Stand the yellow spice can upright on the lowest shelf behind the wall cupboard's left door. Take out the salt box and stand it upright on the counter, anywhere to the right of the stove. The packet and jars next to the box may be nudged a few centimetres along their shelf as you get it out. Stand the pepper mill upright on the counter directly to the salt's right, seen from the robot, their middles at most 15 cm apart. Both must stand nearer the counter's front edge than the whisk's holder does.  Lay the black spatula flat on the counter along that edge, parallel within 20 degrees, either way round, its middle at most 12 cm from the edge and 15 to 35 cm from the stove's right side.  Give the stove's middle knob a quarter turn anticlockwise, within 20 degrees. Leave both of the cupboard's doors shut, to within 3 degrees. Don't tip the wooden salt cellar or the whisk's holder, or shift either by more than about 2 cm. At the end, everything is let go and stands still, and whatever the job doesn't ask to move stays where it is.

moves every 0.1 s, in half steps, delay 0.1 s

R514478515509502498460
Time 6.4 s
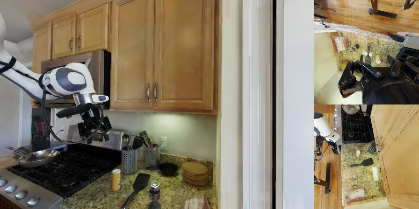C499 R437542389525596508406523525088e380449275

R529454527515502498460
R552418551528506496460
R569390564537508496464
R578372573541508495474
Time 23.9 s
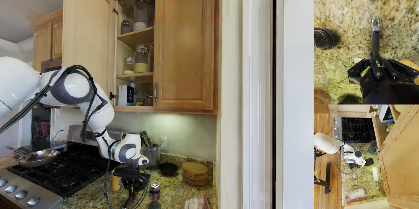C499 R467626426500600500404500529021e423485348

R497504495
R497504495
R497504495
R497504495
R497504495
R497504495
R497504495
R497504495
R497504495
R491472489
R484442483500502500490
R463408456500518500490
R445374432500530500490
R448386435500526500490
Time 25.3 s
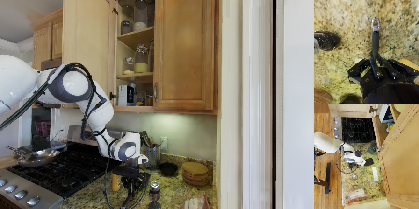C499 R466623425500600499406500533021e421483346

R438398434502534501490
R433414438502542501490
R425438449504552501490
R421452462504556501490
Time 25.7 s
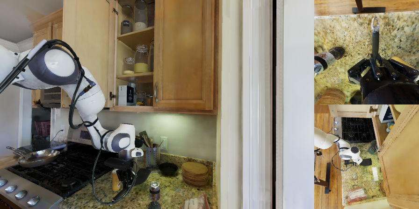C499 R460611418501600498413502549021e415472340

R421464479506558502490
R425474492506560502490
R431482500508560500490
R436488504508560500490
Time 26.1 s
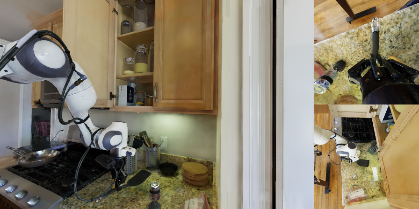C499 R449609416500600496431503572021e409468338

R441492503508560500490
R445494503508560500490
R450496500508560500490
R453498497508560500490
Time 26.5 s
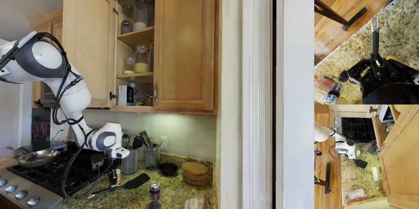C499 R441611417501600497455503589021e404468339

R457502491508560500490
R460506486508560500490
R466508482508560500490
R469510476506560500490
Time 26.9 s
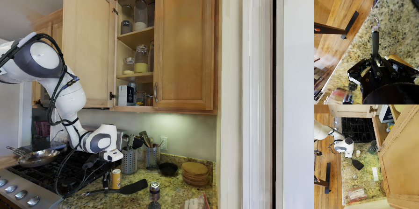C499 R435613416501600497483503598021e401468340

R472512473506560500490
R475512472506560500490
R476516470508560500490
R476520468508560500490
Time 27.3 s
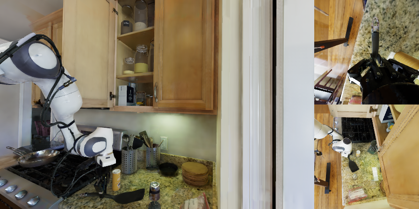C499 R431617413501600497512503599021e398468341

R481526473508548500490
R485528479506536500490
R489524486506526500490
R494520492506518500490
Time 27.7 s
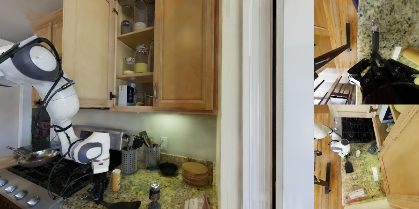C499 R429622409500600497534502594021e396470342

R495508494506512502490
R494506498506508502490
R494504500508506502490
R494506505508504502490
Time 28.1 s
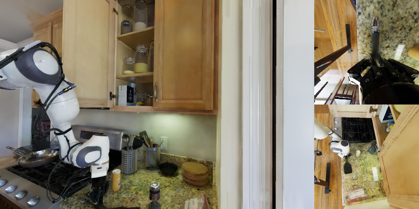C499 R429626408501600497539503592021e396471344

R495510503508504502490
R495512503506502502490
R494512500506502502490
R494512500506502502490
